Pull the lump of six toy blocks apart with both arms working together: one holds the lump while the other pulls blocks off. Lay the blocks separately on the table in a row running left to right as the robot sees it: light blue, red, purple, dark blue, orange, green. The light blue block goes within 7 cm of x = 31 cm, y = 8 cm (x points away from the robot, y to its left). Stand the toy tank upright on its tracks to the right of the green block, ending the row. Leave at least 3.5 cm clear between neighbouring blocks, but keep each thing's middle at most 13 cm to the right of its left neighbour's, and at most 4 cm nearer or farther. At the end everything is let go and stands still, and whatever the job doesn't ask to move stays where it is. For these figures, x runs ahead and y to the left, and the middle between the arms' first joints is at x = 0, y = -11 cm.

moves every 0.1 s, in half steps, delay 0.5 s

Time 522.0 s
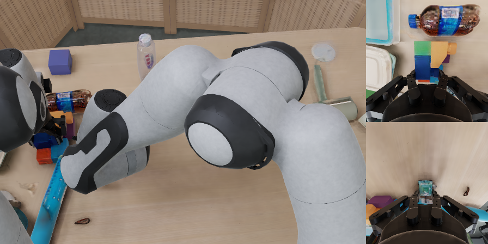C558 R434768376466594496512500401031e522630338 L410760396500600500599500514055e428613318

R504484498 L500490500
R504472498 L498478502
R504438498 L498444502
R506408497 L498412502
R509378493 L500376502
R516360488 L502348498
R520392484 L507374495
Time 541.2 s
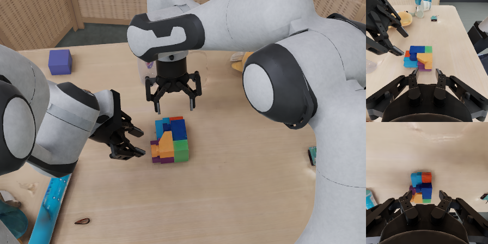C558 R493747412506592461599498512077e546627350 L472749388564577508513500401048e431610312

hold
hold
hold
hold
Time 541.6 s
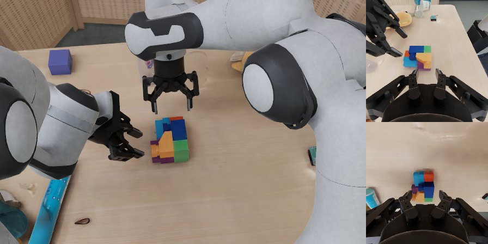C558 R492747411506591460599499512077e546627351 L472748388563577508512500401048e431609311

L500502504
hold
hold
hold
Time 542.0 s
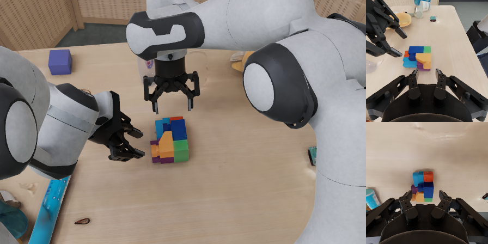C558 R493747411505591460599500512077e546628351 L473748388564577508512500401048e431609311

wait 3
R503516492 L512518501
R506532485 L524532501
R505548476 L534544502
R505560474 L542552505
R505560476 L543552507
R502554480 L541548509
R502542486 L533540510
R501534490 L527534511
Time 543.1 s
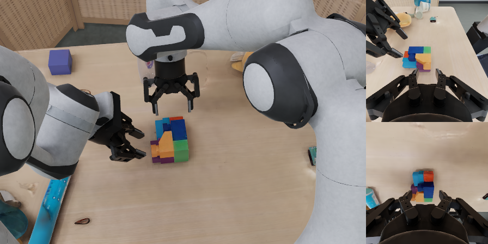C558 R493749410506591459599499513077e546628351 L474750388565576508512499401048e430611313

R503524494 L519524510
R502518496 L515518510503500506500
R502512498 L509512507503500506500
R502510500 L507508505503500506500
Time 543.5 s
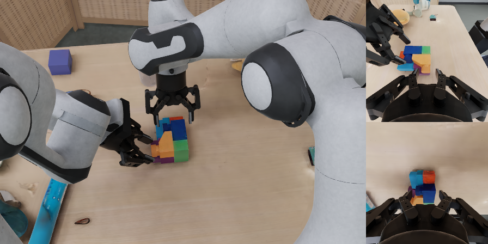C558 R493757406505591458599500512077e546629352 L479757388566575507512498401048e427614319

R502508502 L505506505503500506500
R502508502 L506506503503500506500
R502506500504498498460 L504506502503500506460
R502504500502498498460 L506504501502500504460
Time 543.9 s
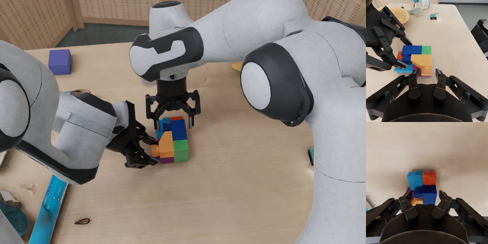C558 R494759405505591458599500512077e546630353 L481759388566575507512498401048e426617322

R502502500502498498460 L504504500502500504460
R502500500502500498460 L502502500500500502464
R496498498500502500460 L502502498500500500472
R495498495500502500460 L504500498500500500477
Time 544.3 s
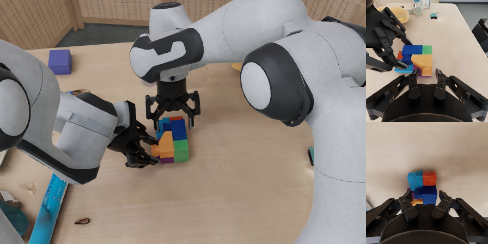C558 R493760405505591459599500512074e546630353 L481760389565576508512499401044e426617323

R493498495500502500460 L504500498500500500477
R495498495500502500460 L504500498500500500477
R495498495 L504500498
R495498495 L504500498
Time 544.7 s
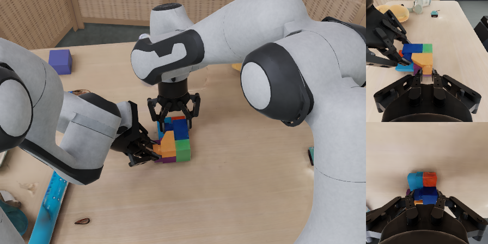C558 R494760406506591460599499513055e546630353 L482760389564577508513500401023e426617323

R495498495 L504500498
R495498495 L504500498
R500498496 L504500498
R506498499 L504500498
R514496500 L504500498
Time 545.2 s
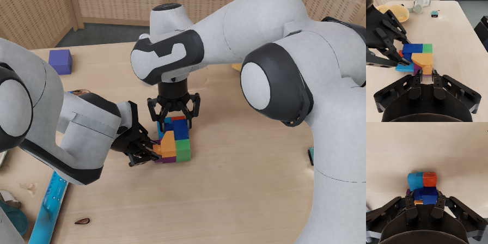C558 R494760406506591460599499513055e546630353 L482760389564577508513500401023e426617323

R520496500 L504500498
R528496501
R534496504
R537494508
R539492513 L496500500
R540488517 L492500501
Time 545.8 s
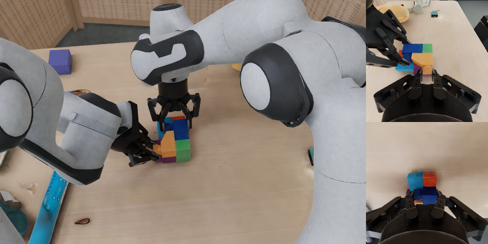C558 R495760406506592460599499513055e546630352 L482760389564577508513500401023e427617323

R542484521 L490500501
R544468523 L490500501
R546450524 L490502501
R551426508 L490502499
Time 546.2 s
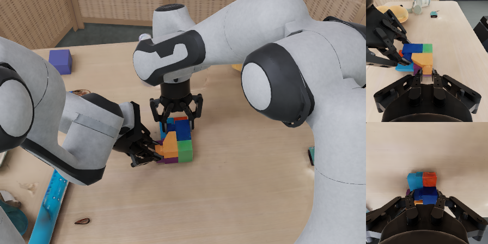C558 R496760405506592460599499512055e546629352 L483760389564576508512500401023e427617323

R555402492 L488504497
R552406484 L493502493
R556434456496494502490 L499500494
R561468431496494502490 L498500496
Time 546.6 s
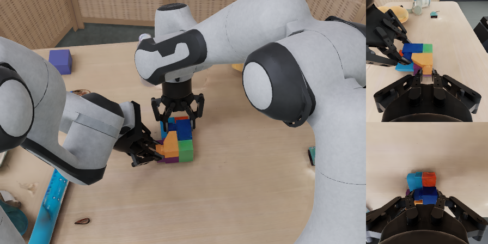C558 R497760406505592460599499510055e547628351 L483760389564576508512500401023e427617323

R564492419494494501490 L498500496
R565502413496496502490 L498500496
R565504413 L499500494
R560500418 L499500494
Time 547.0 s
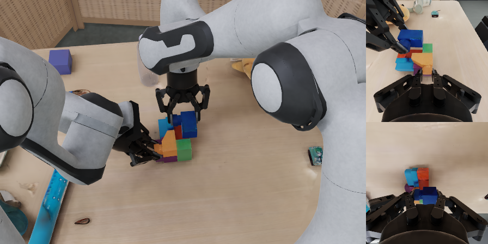C558 R501749406505592462599499510055e549622346 L482760389564577509513501401023e427617323

R562498419 L498500496
R560496418 L500500496
R557494424 L500500496
R552512436 L500500496
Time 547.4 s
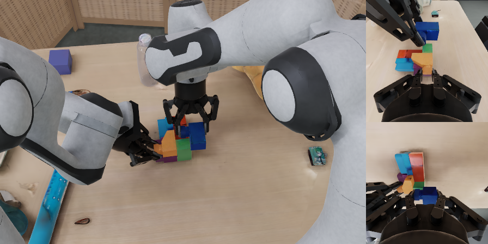C558 R507750393505591459599499510055e551616339 L482760389564577509513500401023e427617323

R544524451
R536532464
R527526479
R519526494
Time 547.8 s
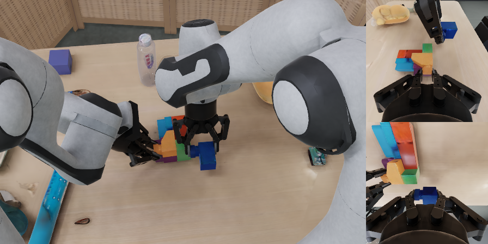C558 R513751380505591459600499510055e553612332 L482760389564577509514500401023e426617323

R513524506500496504490
R511524511500496504490
R509526513498496504490
R509528513498494504490
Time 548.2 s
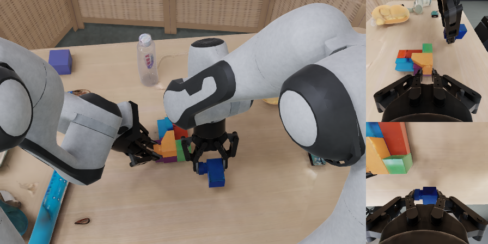C558 R517755373506591460599498510055e554610328 L482760389564576509513500401023e426617323

R508528515498494504490
R510528515498494504490
R510526515498494502490
R512520516498494502490
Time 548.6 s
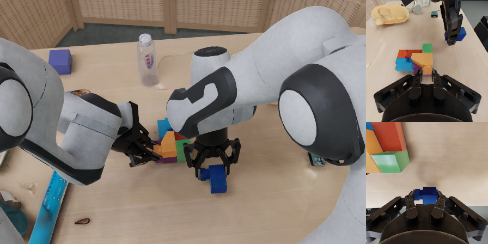C558 R518758371505592461600498510055e554610329 L482760389564577508513500401023e426617323

R512516518498494502490
R514510518498494502490
R514508520498494502490
R514506520498494502490
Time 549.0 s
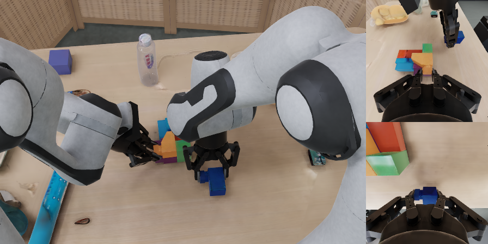C558 R517761371504592461600499509055e553611331 L482760389564577508513500401023e426617323

R514506520498494502490
R512506518498494502490
R504506515
R499504508
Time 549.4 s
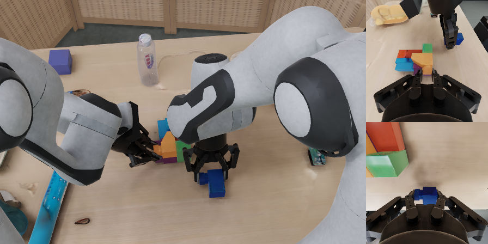C558 R517762370504592460600499509055e553612332 L482760389564577508513500401023e426617323

R494500501
R494498497
R496494496
R500494496
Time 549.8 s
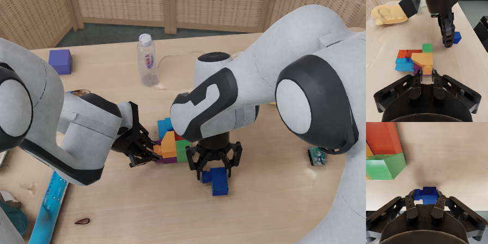C558 R519763373504592461599500511055e554612333 L482760389564577508513500401023e426617323

R502494496
R504496498
R504496498
R504496498
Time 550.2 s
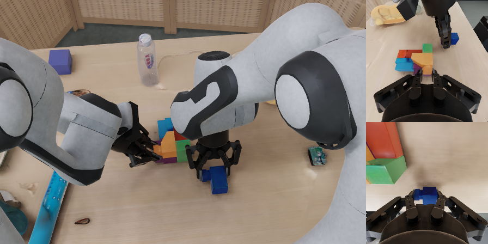C558 R518764373504592460599501512055e554613335 L482760389564577508513500401023e426617323

R502496498
R502496498
R502496498
R502502502
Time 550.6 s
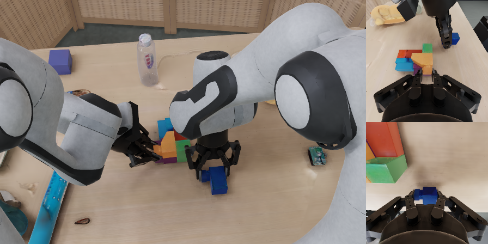C558 R518764373505591459599501512055e554613335 L482760389564577508513500401023e426617323

R500510504504500498490
R500516504
R500522504
R498524504
R498528502
R496528504
R496530504
R496526504504502500522
R498524504504502500522
R498520504504502500522
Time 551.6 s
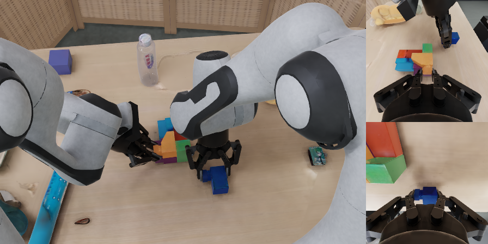C558 R519764373505591460599500513055e554613335 L482760389564577508513500401023e426617323

R498520504502502500517
R498520504502502500508
R498520504
R498518504
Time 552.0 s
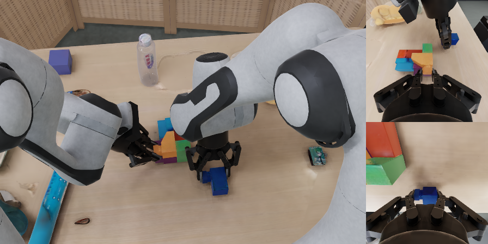C558 R519765373505591460599500513060e554614336 L482760389564577508513500401023e427617323

R498514502
R498508502
R496502502
R496496502
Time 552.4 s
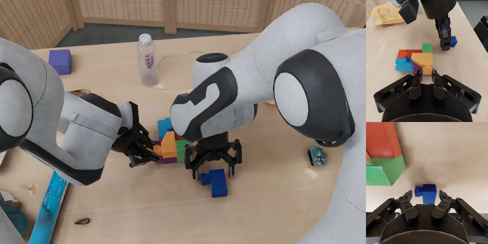C558 R519766373505591460599500513077e554614337 L482760389564577508513500401023e427617323

R498494504
R499474512
R500456520
R498412534
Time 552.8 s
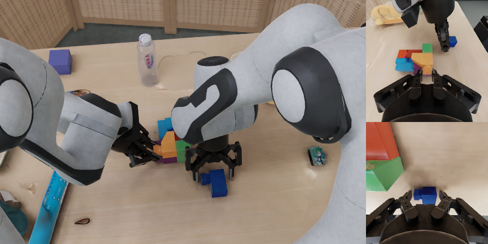C558 R519768373505592460599500512077e553615338 L482760389564577508513500401023e427617323

R499374544
R495372544500516500480
R492388535502532500480
R492422519502546500482
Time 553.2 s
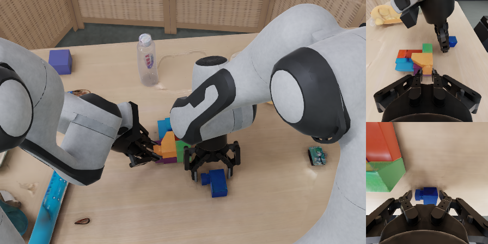C558 R518768374505592461599500512077e553615338 L482760389564577508513500401023e427617323

R491450505500554500491
R490470499498556500500
R491478495498558500500
R490482497500558500500
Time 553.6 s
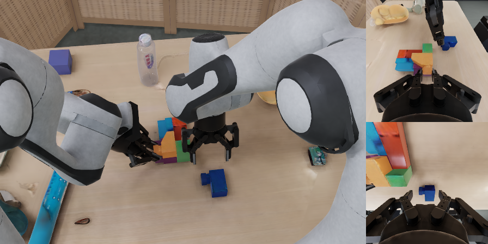C558 R516755382505593463600499509070e554612333 L482760389564577508513500401023e427617323

R490484499502560500500
R490484497504560498500
R492484497504560498500
R493484495504558498500
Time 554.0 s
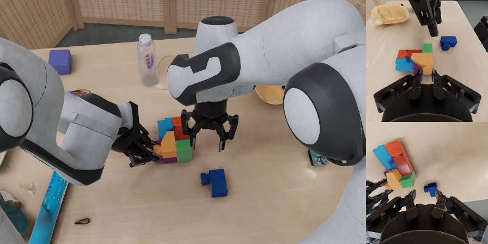C558 R514748385497593465599498484056e555609328 L482760389564577508513500401023e427617323

R491484495504558498500
R491484495504558498500
R489484495506558499500
R487486492506558499500
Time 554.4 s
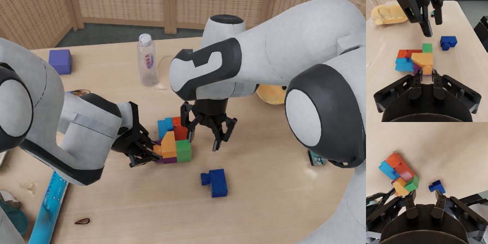C558 R511747387488594468590496456056e556608326 L482760389564577508513500401023e427617323

R487486492506558499500
R487488490506558499500
R487488492504560498500
R487492492504560498500
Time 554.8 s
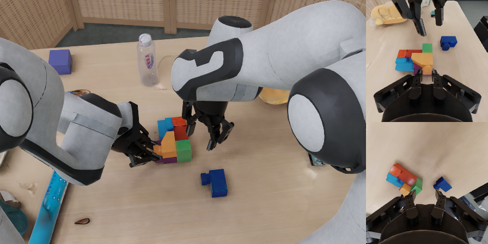C558 R509746390481595475571496430056e556607324 L482760389564577508513500401023e427617323

R485494492504558498500
R481510492506556499500
R479526489504552498500
R480542485502536498500
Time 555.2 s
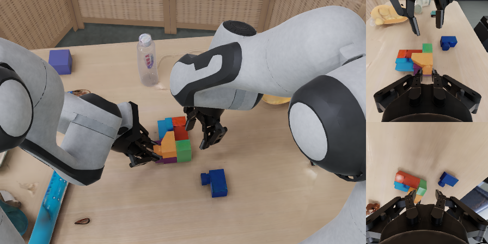C558 R507745391477596483552497414056e555607322 L482760389564577508513500401023e427617323

R482550484500522500500
R485552488500512502500
R489548491500506502500
R491540493
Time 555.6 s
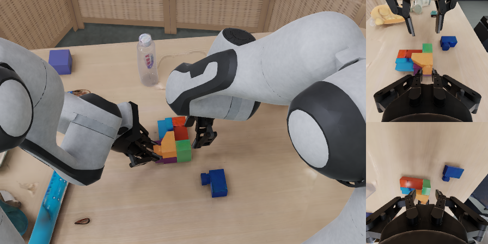C558 R504746393475597494522500402056e554607321 L482760389564577508513500401023e427617323

R491528493
R489520495
R486518496
R486518498
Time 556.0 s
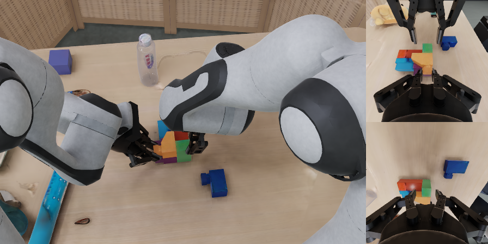C558 R502753391475597497514500401056e552608324 L482760389564577508513500401023e427617323

R486520498
R486520498
R486516498
R488510499
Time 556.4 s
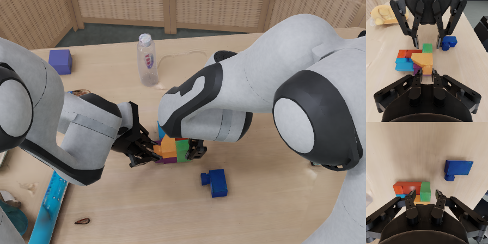C558 R502757391476597497513500401056e551610328 L482760389564577508513500401023e427617323

R490506499
R490502499
R492502499
R492502499
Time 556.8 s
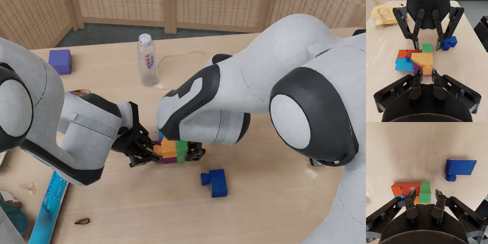C558 R501759391476597497513500401056e550611330 L482760389564577508513500401023e427617323

R494502497
hold
hold
R504500502
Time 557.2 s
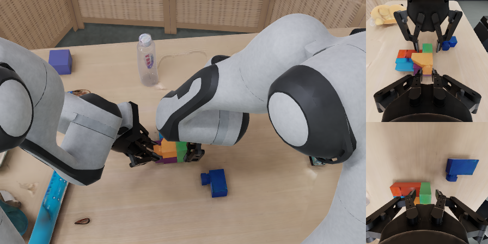C558 R500760391476597497513500401056e550611330 L482760389564577508513500401023e427617323

R504500502
hold
hold
hold
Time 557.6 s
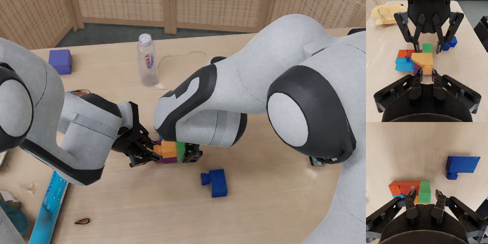C558 R499760390475597497513500401056e550612331 L482760389564577508513500401023e427617323

hold
hold
hold
hold
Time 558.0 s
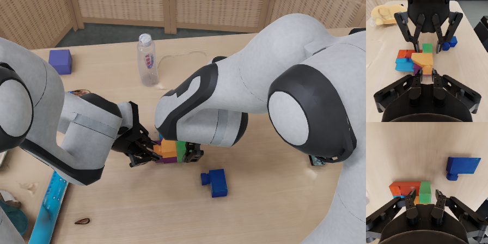C558 R500760391474597497513500401056e550612331 L482760389564577508513500401023e427617323

R500500502
R500502504
R500502504498500500460
R500502502498500500460
R502502502498500500460
R502502500498500500460
R502500500500500500464
R502502498498500500471
R502502498498500500471
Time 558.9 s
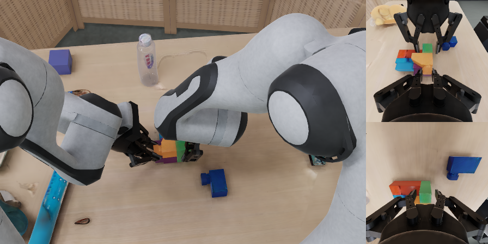C558 R499760391474597497513500401049e550612331 L482760389564577508513500401023e427617323

R502502498498500500471
hold
hold
hold
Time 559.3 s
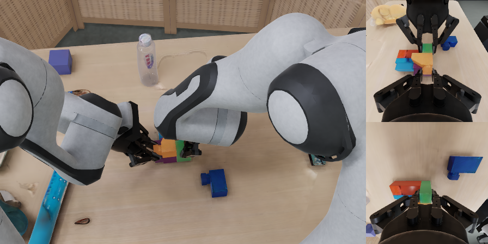C558 R499760391474596497513500401029e550612331 L482760389564577508513500401023e427617323

hold
L494500499
L488498499
L480498496
L472498495
L464498494
L457498493
R504500498 L453496492
R504502498 L449494492
R506502499 L447492492
R508502499 L443488491
R508478499 L443472491
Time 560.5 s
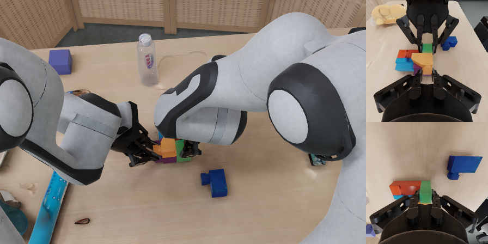C558 R499760391474596496513499401029e550612332 L482760389564576508513500401023e427617323

R508454499 L457454487
R522450505 L484430478500506500490
R533448510 L503412472498506502490
R537450512 L512410469498506504490
